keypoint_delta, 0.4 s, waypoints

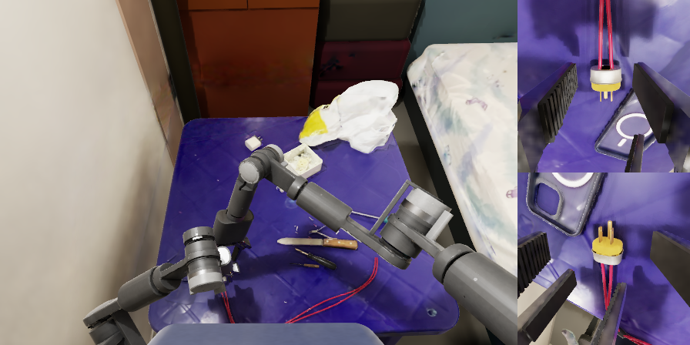R -134 894 397, -30 93 -20, 89 35 31, 74. L -129 898 347, -1 99 14, -95 3 -30, 46. Camera 957, -2 79 62, 100 3 0

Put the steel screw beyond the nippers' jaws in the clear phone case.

R610516607513526572539497498 L500500500496500499504500501
